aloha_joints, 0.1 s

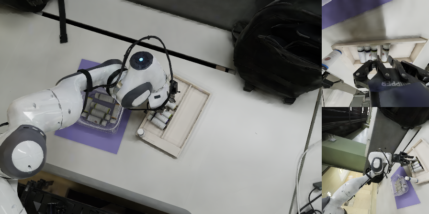R joints 37 68 -51 -99 45 134 76, 608 -171 33, -12 -30 -95, 95 -31 -2, 37. Camera 353 -221 1334, 18 6 -98, 29 -96 -1
[0.643, 1.189, -0.898, -1.724, 0.783, 2.345, 1.335, 0.43]

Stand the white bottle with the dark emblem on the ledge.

[0.616, 1.198, -0.870, -1.706, 0.814, 2.378, 1.321, 0.44]
